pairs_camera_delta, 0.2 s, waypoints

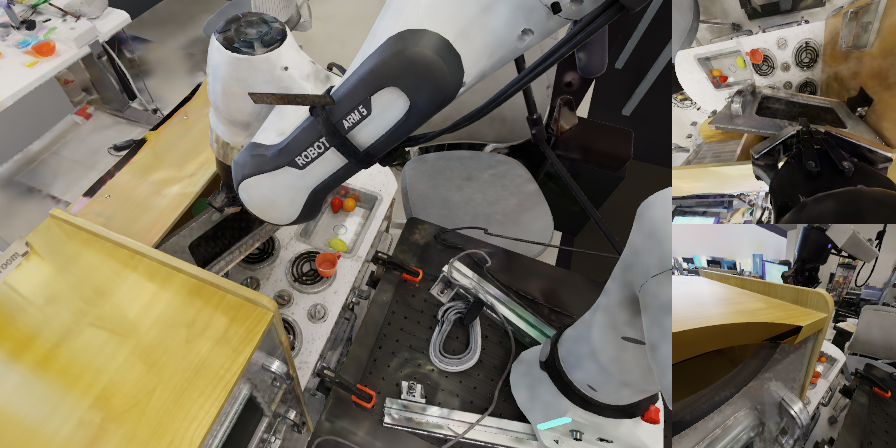R -161 -33 680, -22 45 86, -53 69 -50, 0. Camera 922, -1 -59 -80

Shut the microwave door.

position x=-23 y=-16 z=+13 rotation rx=+1.2 ry=-4.8 rz=-1.2 grip=-1
